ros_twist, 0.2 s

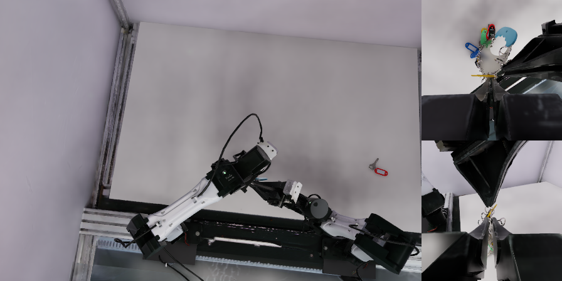R 169 58 195, 30 93 23, 95 -30 -2, 1. L 183 96 218, 28 -30 -91, -63 -77 6, 0. Camera 11 173 1369, 23 3 -97, 11 -99 0

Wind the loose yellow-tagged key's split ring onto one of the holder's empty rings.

right_twist: {linear: {x: 0.000, y: 0.000, z: 0.000}, angular: {x: 0.00, y: 0.00, z: 0.00}}
right_gripper: {position: 0.000}
left_twist: {linear: {x: -0.003, y: -0.001, z: 0.000}, angular: {x: 0.00, y: -0.01, z: 0.00}}
left_gripper: {position: 0.000}
